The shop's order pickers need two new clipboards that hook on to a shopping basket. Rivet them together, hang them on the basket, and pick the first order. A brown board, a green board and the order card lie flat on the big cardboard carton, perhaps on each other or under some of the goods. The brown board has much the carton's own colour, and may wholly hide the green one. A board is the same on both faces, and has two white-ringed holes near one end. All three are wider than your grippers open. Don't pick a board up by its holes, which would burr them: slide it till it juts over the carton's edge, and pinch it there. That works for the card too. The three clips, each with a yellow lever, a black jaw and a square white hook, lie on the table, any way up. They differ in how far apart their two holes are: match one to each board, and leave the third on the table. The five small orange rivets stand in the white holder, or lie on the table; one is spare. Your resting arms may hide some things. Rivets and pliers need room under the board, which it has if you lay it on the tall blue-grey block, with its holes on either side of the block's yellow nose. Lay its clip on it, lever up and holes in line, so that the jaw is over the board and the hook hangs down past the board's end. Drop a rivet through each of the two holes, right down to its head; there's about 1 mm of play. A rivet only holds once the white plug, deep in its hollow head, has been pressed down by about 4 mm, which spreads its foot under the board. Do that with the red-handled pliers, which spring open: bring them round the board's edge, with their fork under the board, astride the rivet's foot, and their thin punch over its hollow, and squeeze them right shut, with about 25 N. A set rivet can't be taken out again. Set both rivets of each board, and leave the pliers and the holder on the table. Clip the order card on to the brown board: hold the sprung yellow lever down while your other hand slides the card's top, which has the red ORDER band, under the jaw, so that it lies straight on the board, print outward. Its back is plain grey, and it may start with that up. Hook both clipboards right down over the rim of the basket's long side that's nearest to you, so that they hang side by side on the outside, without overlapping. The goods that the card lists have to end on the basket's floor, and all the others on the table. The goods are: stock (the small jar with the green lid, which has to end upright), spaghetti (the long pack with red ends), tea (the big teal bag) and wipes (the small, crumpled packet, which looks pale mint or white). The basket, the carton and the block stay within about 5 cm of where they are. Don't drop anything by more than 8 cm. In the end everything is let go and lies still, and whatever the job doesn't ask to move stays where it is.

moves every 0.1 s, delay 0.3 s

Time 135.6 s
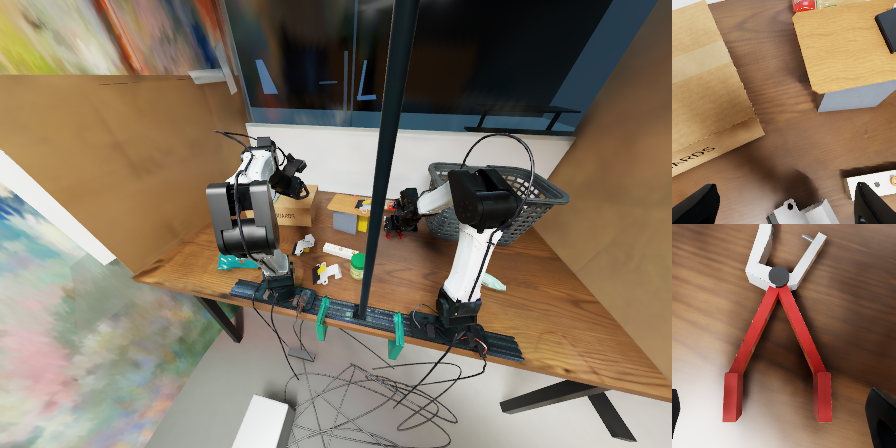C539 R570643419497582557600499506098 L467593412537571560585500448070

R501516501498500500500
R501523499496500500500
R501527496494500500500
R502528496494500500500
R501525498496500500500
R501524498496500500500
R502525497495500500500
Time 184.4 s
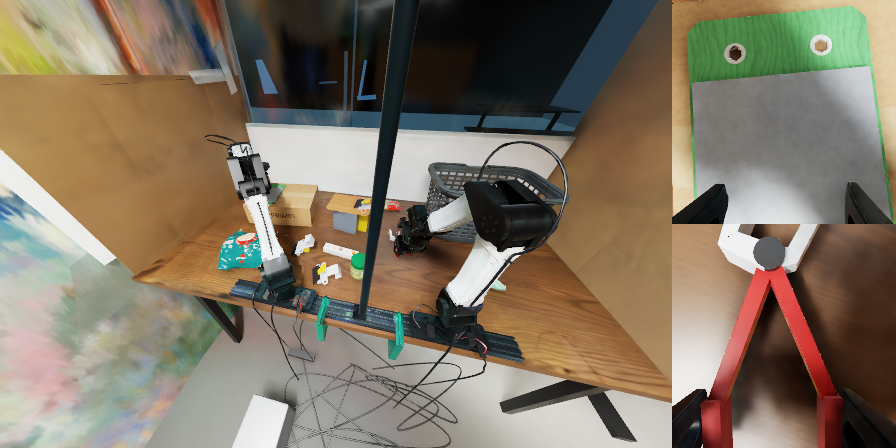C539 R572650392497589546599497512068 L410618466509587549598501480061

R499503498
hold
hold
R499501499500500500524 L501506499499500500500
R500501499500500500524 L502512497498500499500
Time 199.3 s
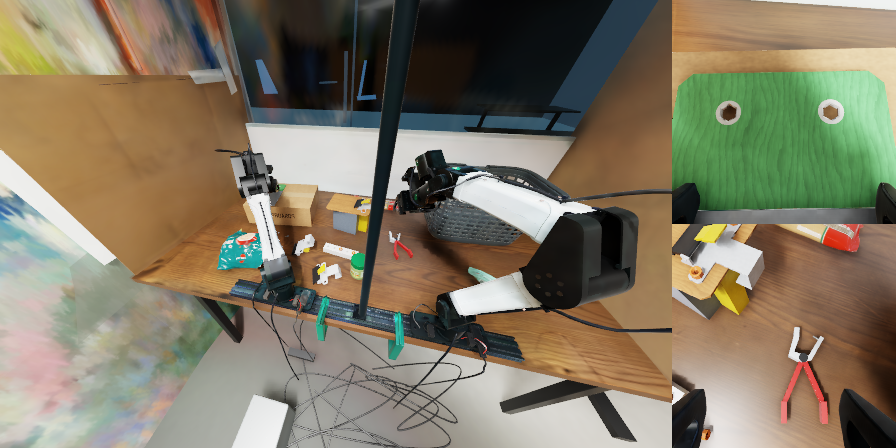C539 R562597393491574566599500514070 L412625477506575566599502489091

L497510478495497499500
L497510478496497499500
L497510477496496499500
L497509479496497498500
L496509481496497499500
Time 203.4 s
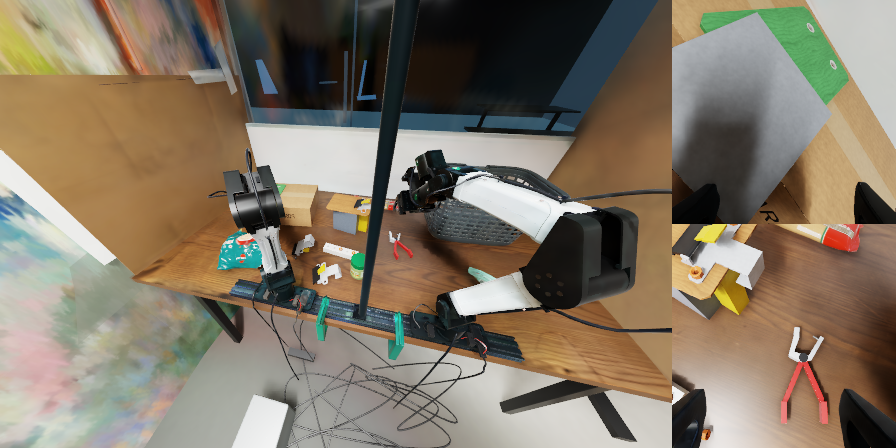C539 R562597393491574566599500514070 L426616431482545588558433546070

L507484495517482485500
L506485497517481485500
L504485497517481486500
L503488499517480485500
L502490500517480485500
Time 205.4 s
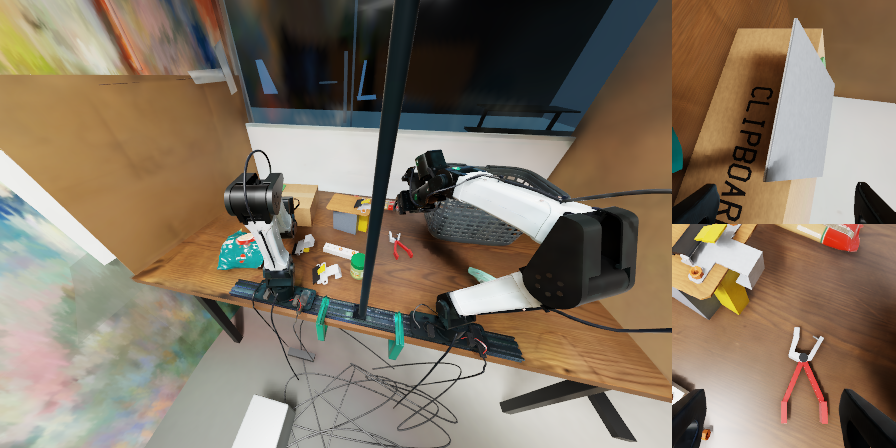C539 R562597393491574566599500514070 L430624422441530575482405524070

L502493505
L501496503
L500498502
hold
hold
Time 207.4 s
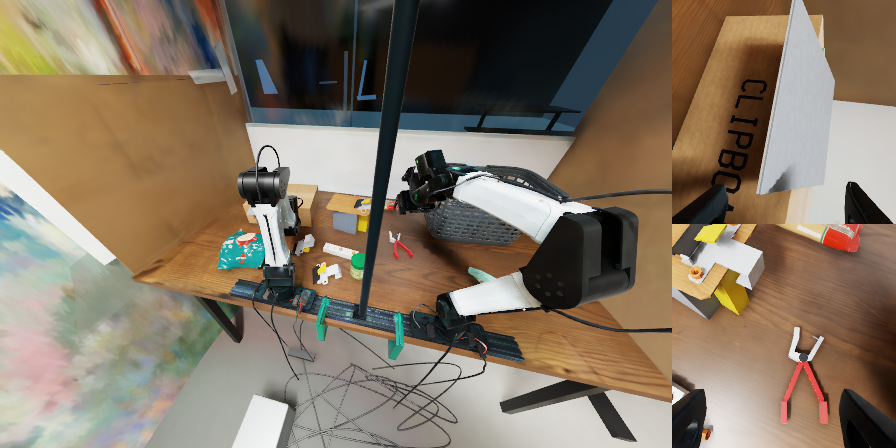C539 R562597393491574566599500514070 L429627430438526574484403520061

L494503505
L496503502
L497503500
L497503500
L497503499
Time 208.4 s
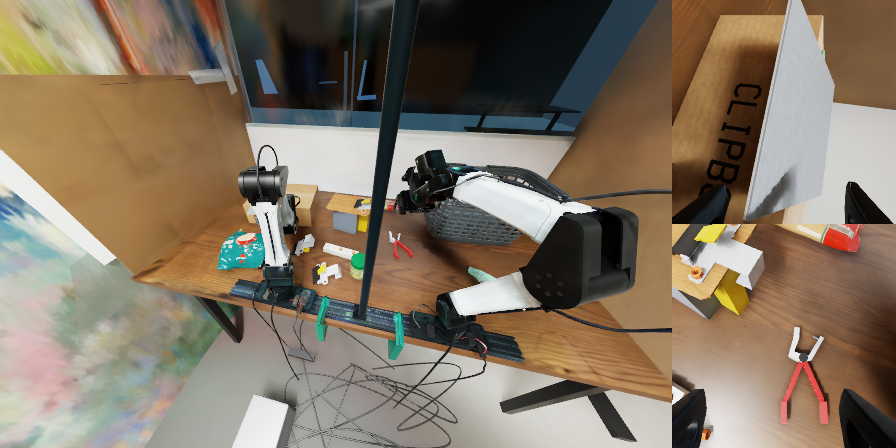C539 R562597393491574566599500514070 L427627433438526574482404519061

hold
hold
L499501499
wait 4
L500501499500499500465
L500500499500499500465
L500494499499499500478
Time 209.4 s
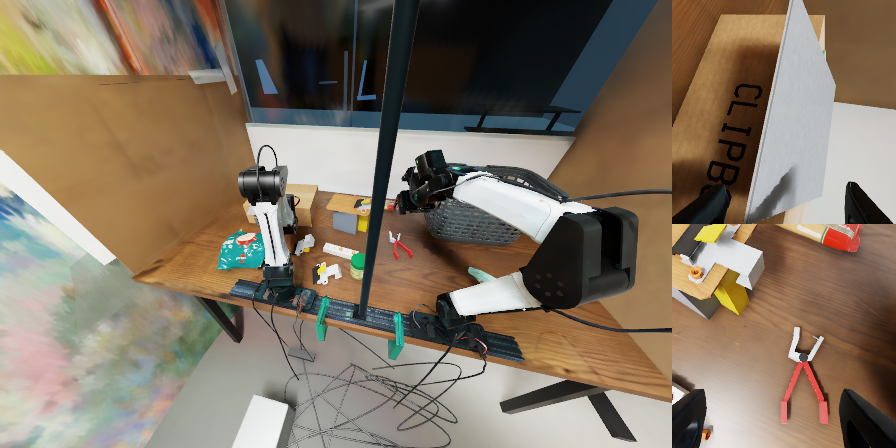C539 R562597393491574566599500514070 L427627433438527574482404520061

L500487500500500500494
L499475502503500501487
L499466505506500501489
L498466507506500501485
L498466507506500501490
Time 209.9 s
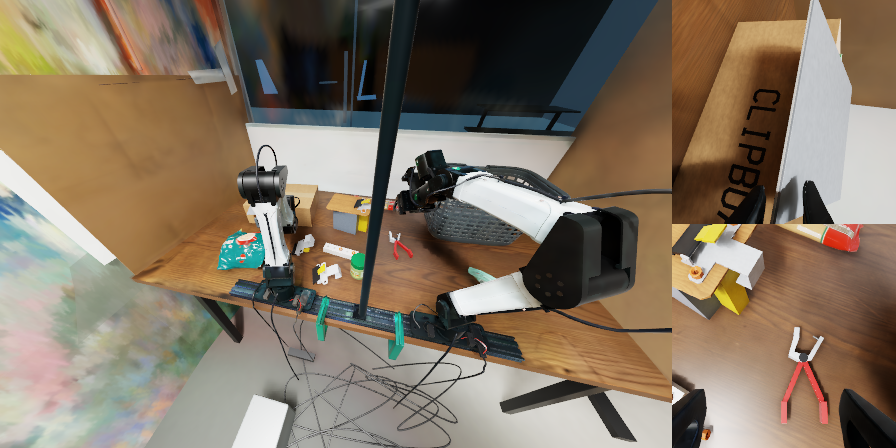C539 R562597393491574566599500514070 L427629431438531572482405525018

L497470506504500501494
L498480503
L499486502
L499489502
L499493501
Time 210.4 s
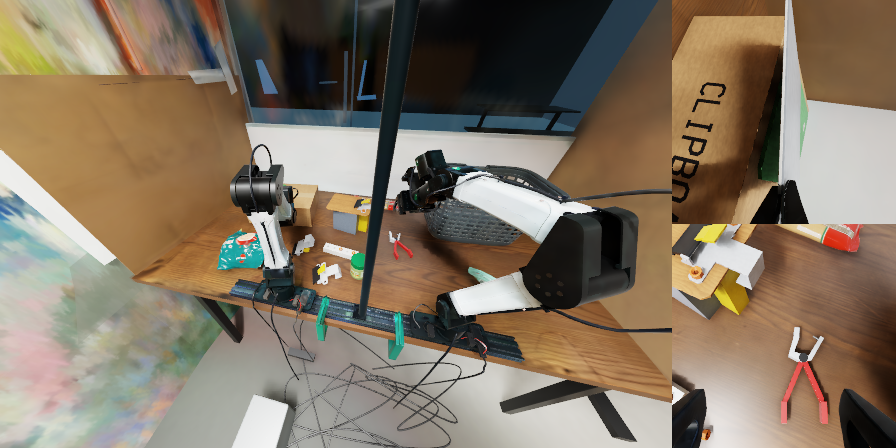C539 R562597393491574566599500514070 L426618433438527574482404521004

L500493501
L499494501
L499494501
L500494501
L500495501
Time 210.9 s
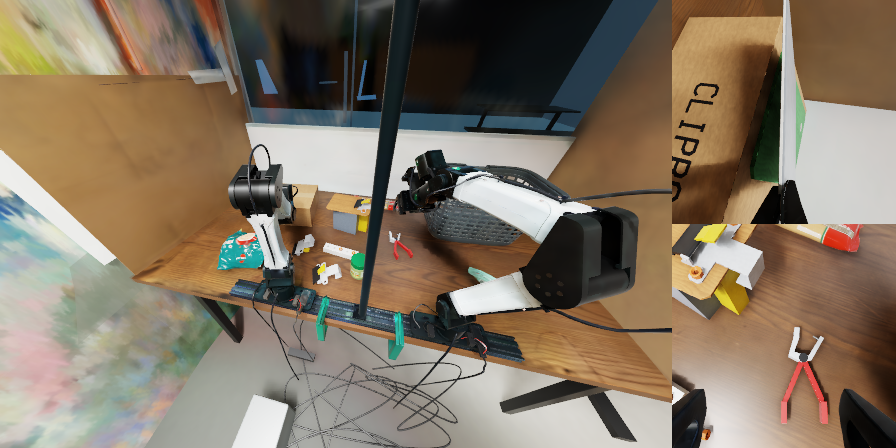C539 R562597393491574566599500514070 L426617434438527573482404521003

L500496501
L500497501
L500497501
L500497501
L500498501
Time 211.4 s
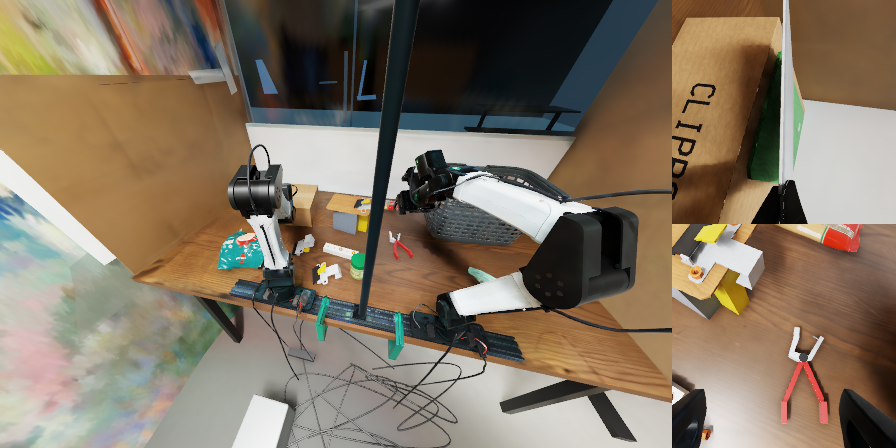C539 R562597393491574566599500514070 L426616434438527574482404521003

L500498501
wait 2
R497498502502504506508 L500494501
R494497505505507513508 L500490500
R493497505506510519500 L500486500
R492498503505511522500 L500483500
R491496502506511523500 L502473501
R491497502506511523500 L504463500
R494499500503509518500 L504465501504501500498
R495499500502508517500 L517471498506505500498
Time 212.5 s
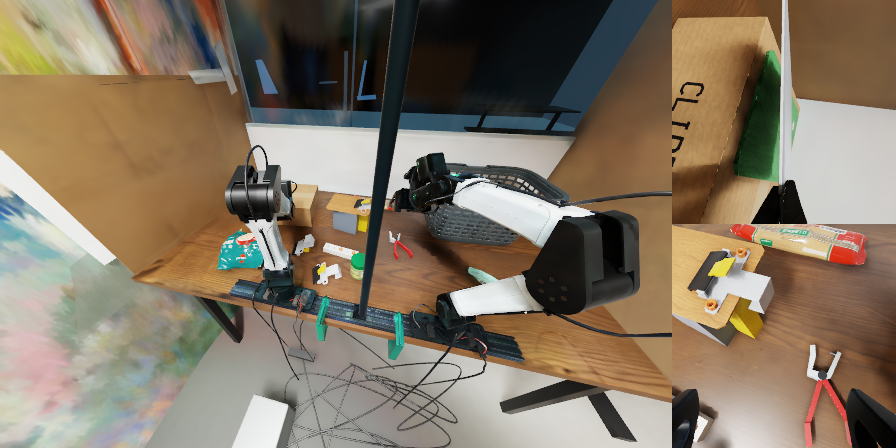C539 R559595397486566574599515506077 L426612434438529573482404522003

R495497501503508517500 L531485495504509500498
R494497501504507517500 L541490493503512500498
R494497501504507517500 L545498490501514501498
R493498501503507517500 L546507487499514501498
R492498500503507517500 L546511486498515501498
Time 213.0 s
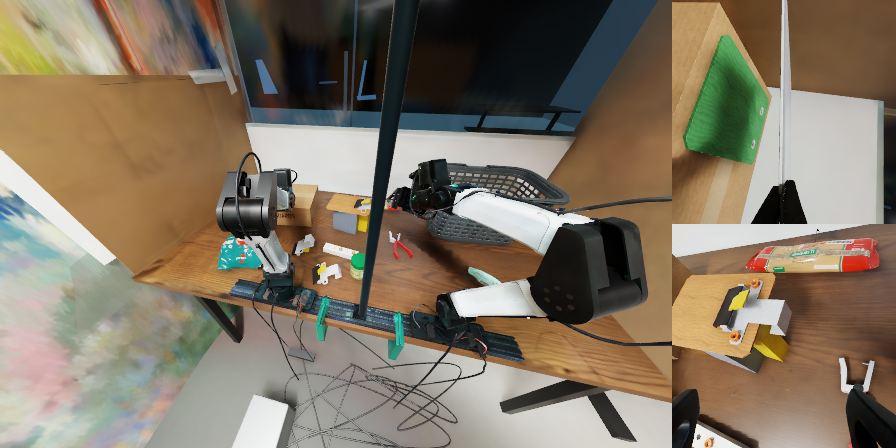C539 R558594399481557580593536497077 L430598433442523578483403516003

R492498500503507517500 L546510486499514501498
R492498500504508517500 L546509486499514502498
R493498501504508516500 L545510486499514502498
R495498501503509516500 L543510485499513502498
R497498502503509516500 L541510485499512503498
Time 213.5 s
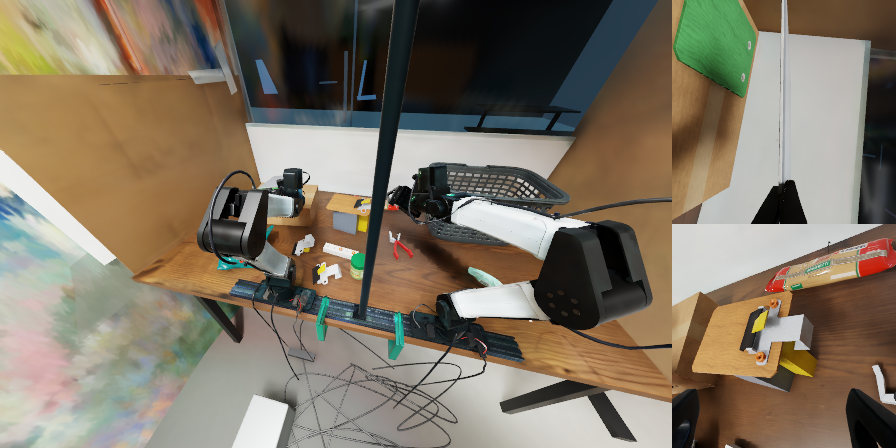C539 R555593401477546586584554493077 L449593429459518589487402513003

R498498502504510516500 L541510485499512503498
R498500502503510516500 L540510485499511503498
R498501502503510516500 L540509486500511503498
R498502503503510516500 L539509486500511503498
R498504503502510515500 L539509486500511503498
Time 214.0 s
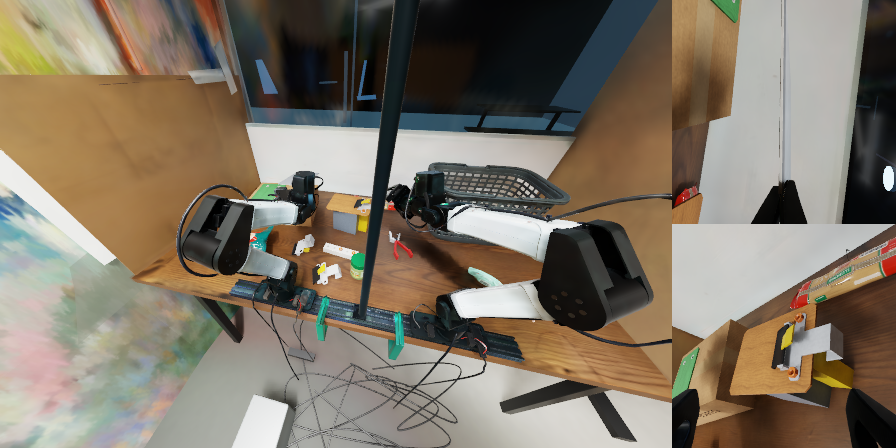C539 R552591403476534591570571492077 L468590425479513597490401511003

R498506504501510515500 L540508485500511504498
R499504504502510515500 L540508486501511504498
R499505504502510515500 L540507486501511504498
R500505503502510516500 L540510487500512504498
R500505503502510516500 L541510488500512505498
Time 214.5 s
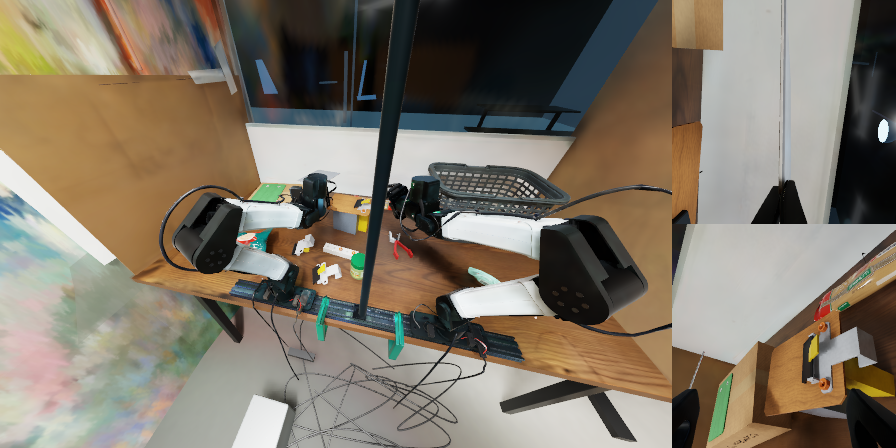C539 R550589404479523595554584492077 L487586420498508600493401508003

R500505504502510515500 L542507489501512504498
R499505504502510515500 L545506488501513504498
R500506503502510515500 L544503489502513504498
R502506501500508511500 L532500492501509503498
R503506501500508509500 L529498493501508502498
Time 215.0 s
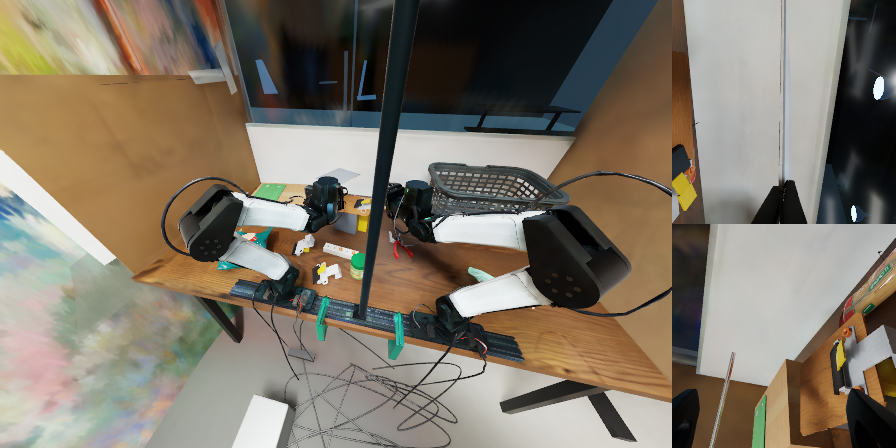C539 R548588407484512598535594494077 L503585415516504599496400505003

R502504501501507509500 L529498493502508501498
R500505501501506508500 L530500493502509502498
R501506501500506507500 L527501493501509502498
R501505500500505506500 L525500494501508502498
R501505500500504505500 L523499494501507501498
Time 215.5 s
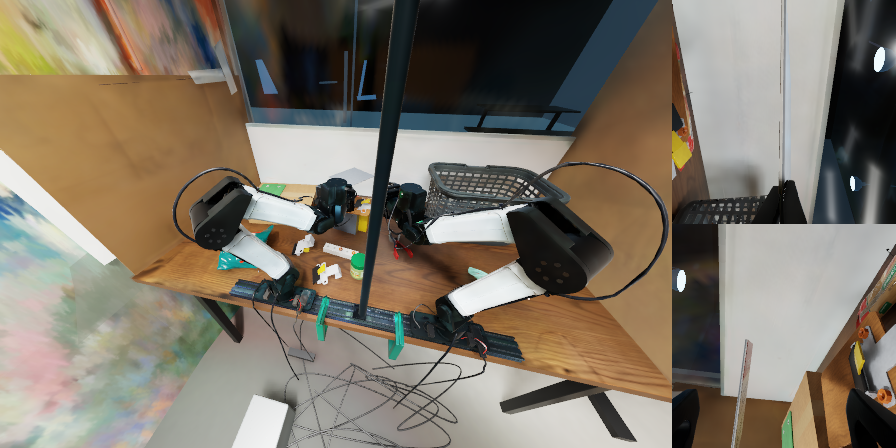C539 R547588408490507599521598496077 L514584412526502597498400503003

R501504500500504504500 L520501494501506501498
R500505500500503504500 L519502494501506501498
R500504499500503503500 L516502496500505501498
R498503501501505507500 L513503496500504501498
R497502502503507512500 L511503497500503501498
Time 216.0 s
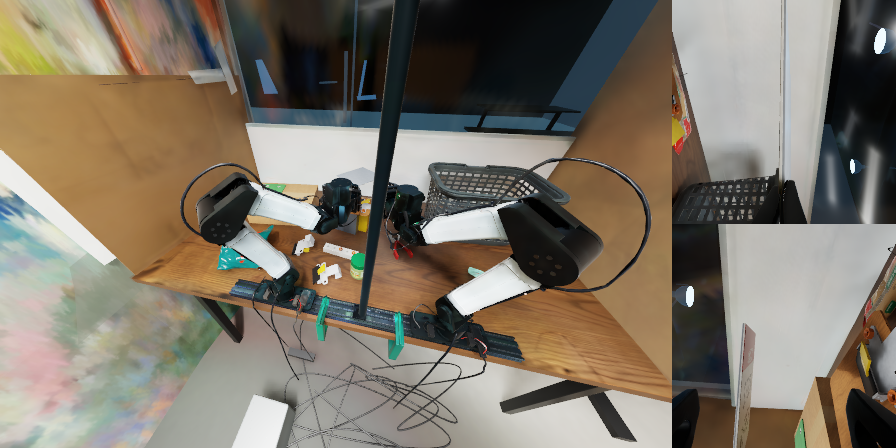C539 R547588409494505600514599496077 L520583411532500595499400501003

R497503503503508512500 L510504497499503501498
R500502502501506509500 L509504497499503501498
R502500501500505505500 L509503497
R502497500501503503500 L507504497
R500497500501502502500 L505503498
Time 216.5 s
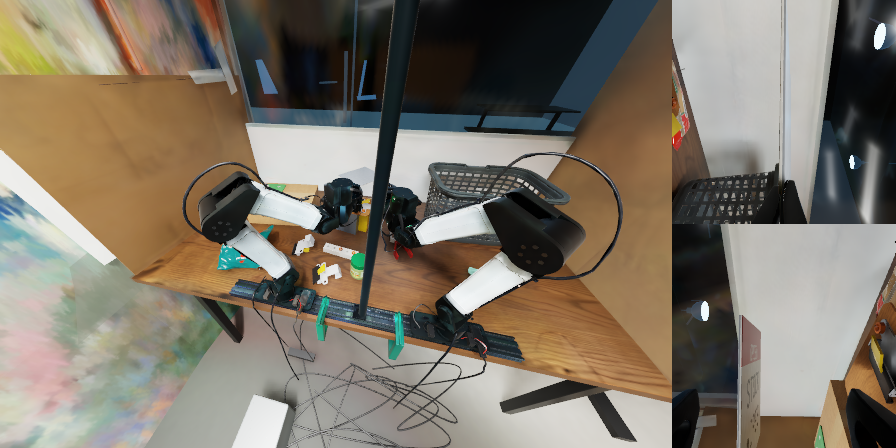C539 R545589409498501600504600499077 L522583411534500594499400500003

R499497500 L502501499
R499497500
R499497500
R499497501
R499497501
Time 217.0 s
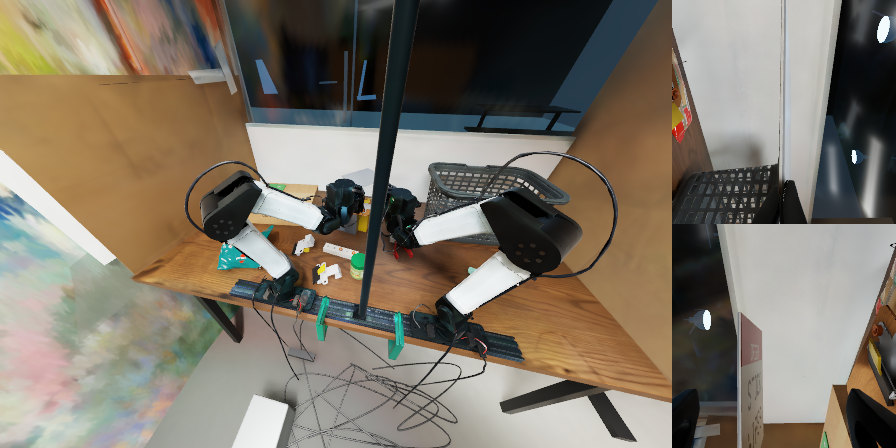C539 R546589409501501600501600499077 L524584410536501593500400501003

R499497501
R499496501
R499496501
R500497501
R500499500
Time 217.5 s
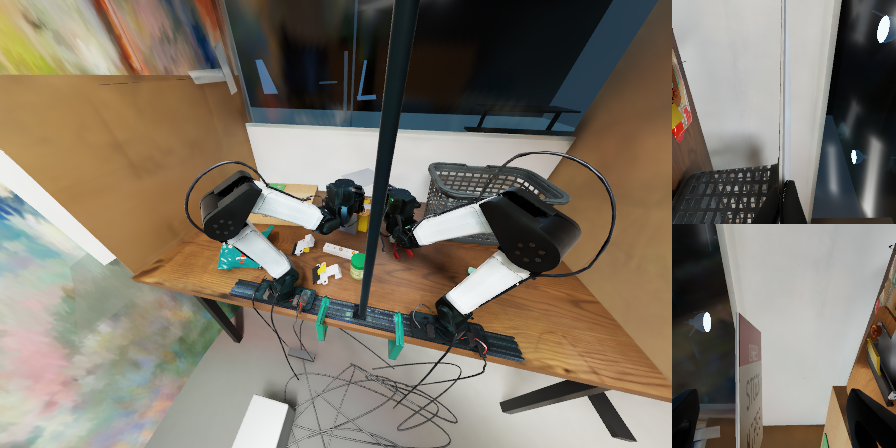C539 R546589409502501600500600499077 L524584410536501593500400501003

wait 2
R502493507500500499500
R503487515500499498500
R504485521499499497460
R505488523499499496460
R503495517499498496480
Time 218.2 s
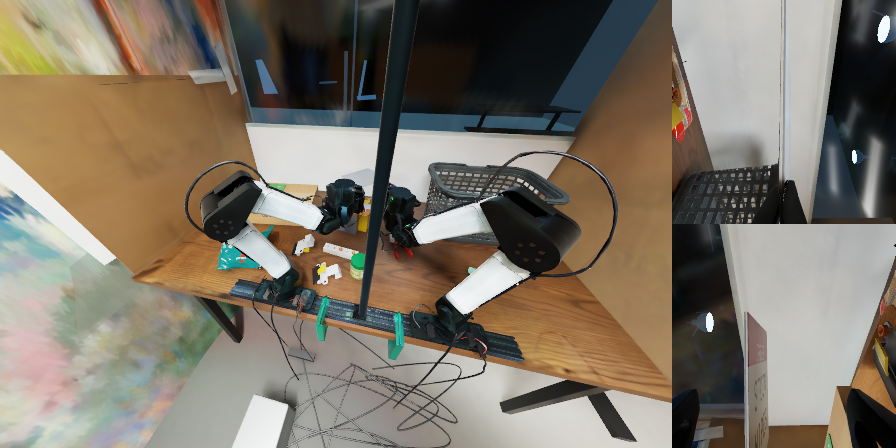C539 R546587410502500600500600500077 L524584410536501593500400501003

R502499515499498496500
R502503515498498496500
R502503516498498497500
R502504511498499497500
R502504509498499497500
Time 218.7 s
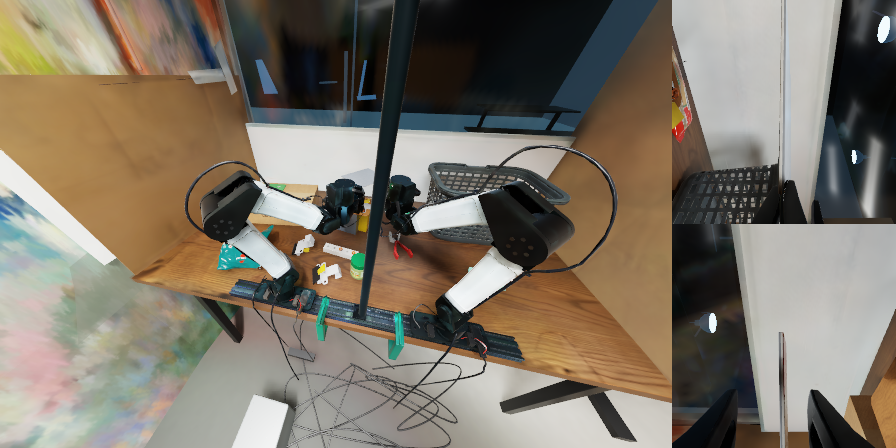C539 R547582417502499600501600501037 L524584410536501593500400501003

R503504509498499497500
R503504511
R503504511
R503504511
R503504509
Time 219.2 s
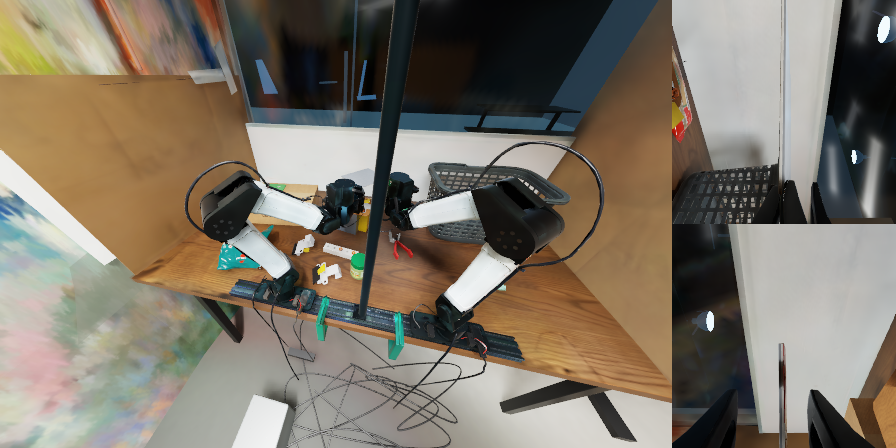C539 R546582421501500600501600500037 L524584410536501593500400501003

R504504506
R503504504
R504504503
R504504503
R504504503
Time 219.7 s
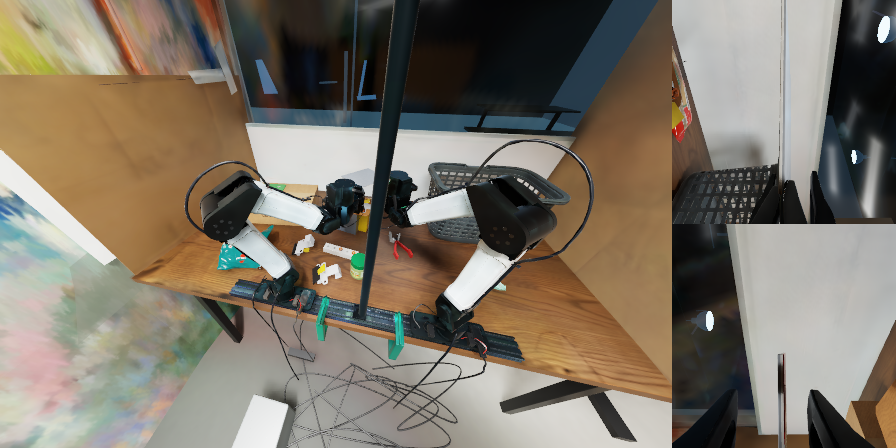C539 R546582424501500600501600500037 L524584410536501593500400501003

R503503502
R501502501
hold
hold
R500501500500500500463
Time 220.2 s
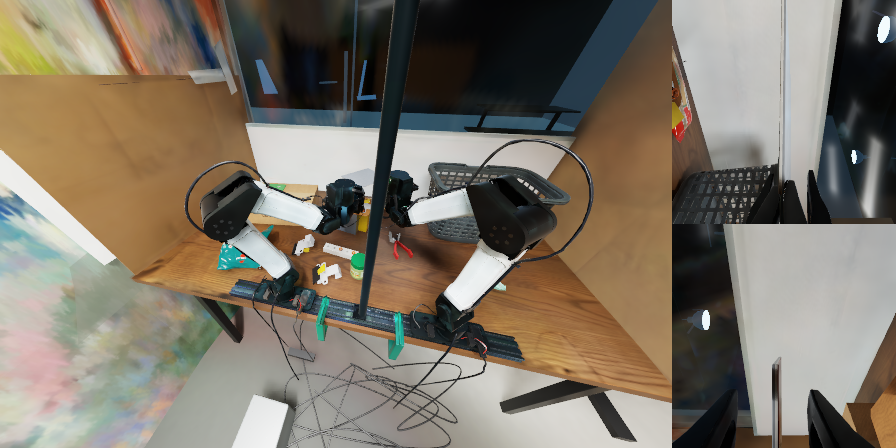C539 R547582424500501600503600499037 L524584410536501593500400501003

R500500500500500500463
R500500500500500501488
hold
hold
hold
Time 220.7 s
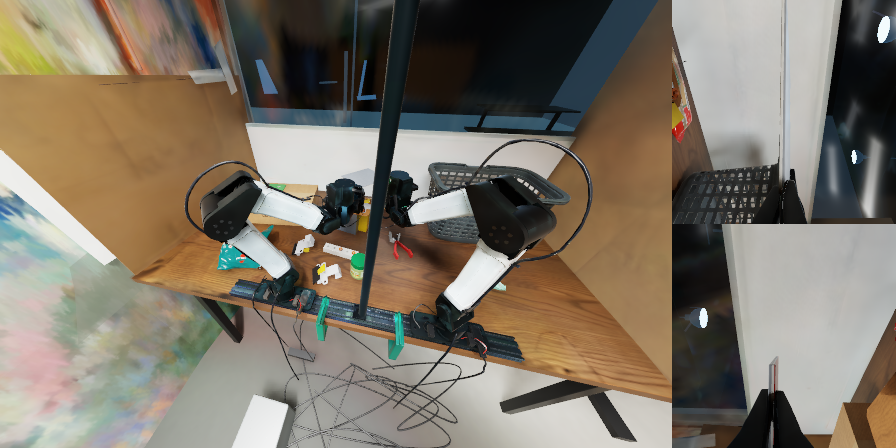C539 R547583425500501600505600499003 L524584410536501593500400501003

hold
hold
hold
hold
L500500500500500500534
L500500500500500500534
L500501500500500500520
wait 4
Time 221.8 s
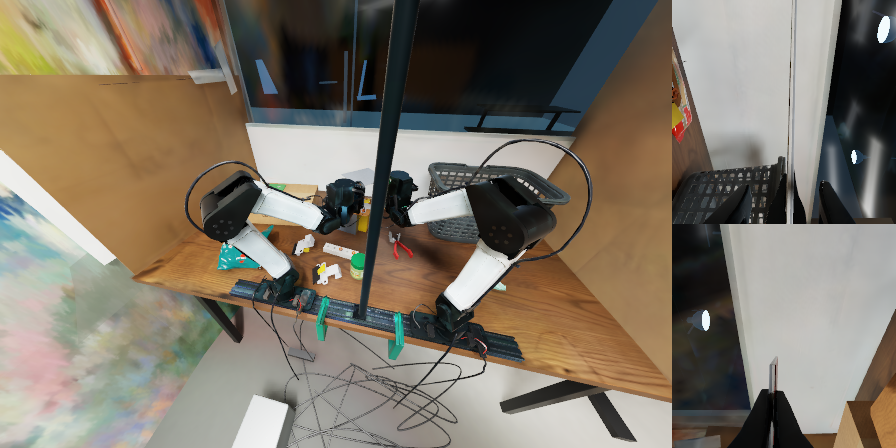C539 R547583425500501600501600499003 L524584410536501593500400501036

hold
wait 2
L495501486
L489502472
L483503468
L474505469499499501500
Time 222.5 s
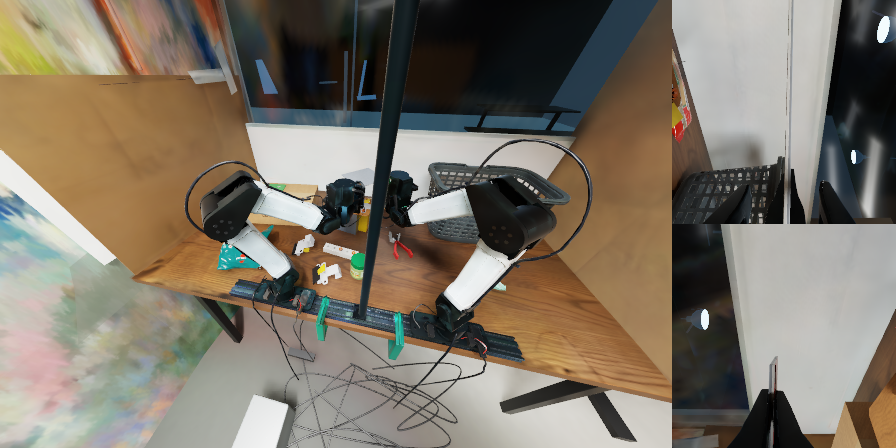C539 R547583425500501600503600499003 L524583409537501593499400501036

L470507470499502503500
L475506480
R500499501500492500498 L478503491500505501500
R499499503501484500498 L481507498500511503500
R498498504501478500498 L481506498500516503500
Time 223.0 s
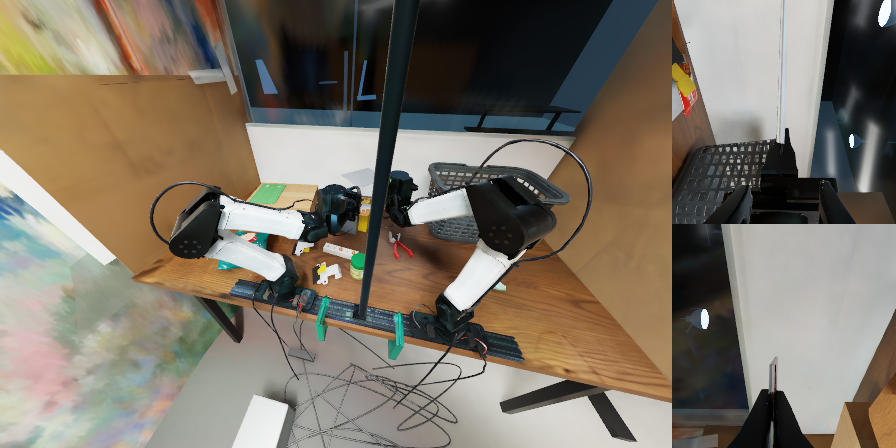C539 R547583425500501600503600499003 L519581396543500590498400501036

R493500501500473500498 L485502496501521502500
R489502499499470500498 L493504495500525503534
R487502497499468500498 L499507494500527504534
R485502497499468500498 L505507494500529504516
R483502498499467500498 L508505495500531503500
